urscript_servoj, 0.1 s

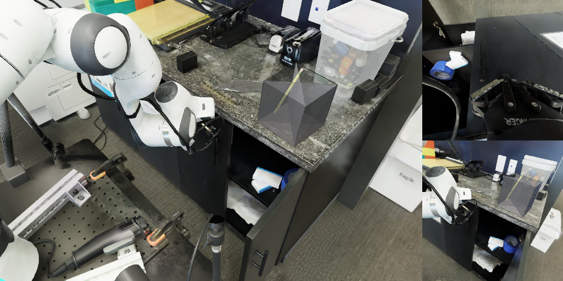R joints 19 71 -10 -93 -20 200 40, 704 175 248, 53 14 -84, -4 99 14, 0. Camera 143 -474 1055, 47 52 -71, 74 -67 0
servoj([0.3289, 1.2316, -0.1801, -1.6317, -0.3444, 3.4893, 0.6921])
rq_move(254)

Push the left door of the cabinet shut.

servoj([0.2118, 1.0108, -0.0519, -1.8003, -0.4606, 3.2567, 0.6697])
rq_move(255)
